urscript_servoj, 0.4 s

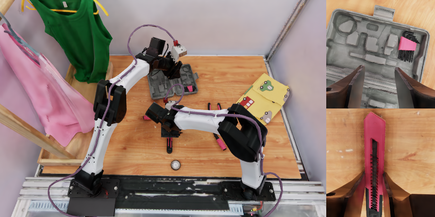R joints 56 114 74 -37 19 53, 239 3 17, 38 0 -92, 1 -100 0, 24. L joints -25 143 127 -26 33 25, 536 -33 102, 33 -76 -56, -91 -42 2, 41. Camera -118 11 854, 51 3 -86, 2 -100 -2
servoj([0.9840, 1.9893, 1.2996, -0.6492, 0.3344, 0.9298]) # right
rq_move(187) # right
servoj([-0.4441, 2.4988, 2.2190, -0.4456, 0.5762, 0.4381]) # left
rq_move(136) # left

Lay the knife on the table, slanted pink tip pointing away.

servoj([0.9890, 1.9801, 1.3052, -0.6563, 0.3550, 0.9296]) # right
rq_move(254) # right
rq_move(135) # left
